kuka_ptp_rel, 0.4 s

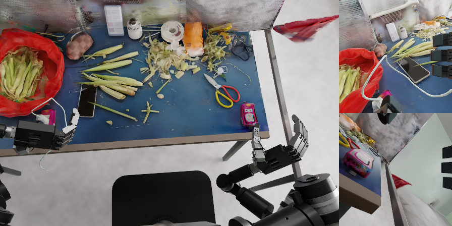R joints 97 -74 -123 -50 87 -126 -8, 349 -462 131, 94 2 -34, -1 100 3, 114, tips -112 -40 144, -161 -173 131, -136 -195 131, -109 -214 123. L joints -84 -45 -142 97 -105 -126 -46, 430 416 146, 87 14 -47, 21 -97 10, 95, tips -112 47 142, -145 156 136, -119 176 136, -94 196 127. Camera 51 -39 1196, 34 -2 -94, -7 -100 0

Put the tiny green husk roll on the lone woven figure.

L: PTP_REL {A1 -2.08, A2 -13.02, A3 0.45, A4 7.86, A5 4.75, A6 12.78, A7 -16.25}
L: GRIP(65.5)
L: SET_thumb({thumb_x 0.1, thumb_y 8.8, thumb_z -4.5})
L: SET_index({index_x 20.2, index_y -23.7, index_z 1.2})
L: SET_middle({middle_x 19.8, middle_y -24.9, middle_z 1.0})
L: SET_ring({ring_x 18.4, ring_y -24.9, ring_z 1.4})
